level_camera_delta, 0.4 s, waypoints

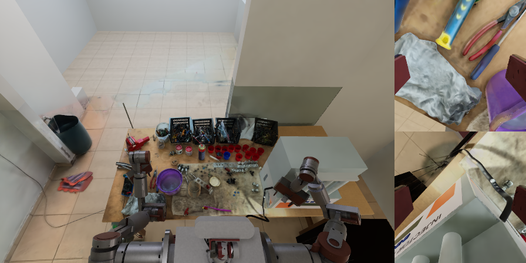R 504 1072 389, -1 100 1, -74 -2 68, 84. L -352 1184 561, 0 100 4, 74 -2 67, 84. Camera 1323, 1 77 64, 100 -1 0

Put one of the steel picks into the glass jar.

L532484512500526501490
